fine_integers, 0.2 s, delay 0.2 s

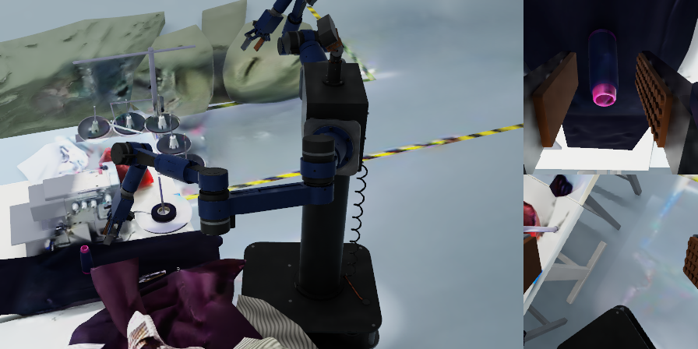R 246 -513 463, 56 -4 -83, -55 -76 -34, 75. L 661 285 176, 44 7 -90, -24 97 -4, 34. Base. Camera 146 1747 1417, 2 -83 -56, -100 -2 0
24639,-51302,46313,-26757,9958,-8395,7540,66115,28487,17573,-3405,26594,178,3433,0,0,0

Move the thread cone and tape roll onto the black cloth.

24640,-51294,46302,-26762,9964,-8391,7540,55871,28126,16142,-5826,27181,647,3554,-4,1,0
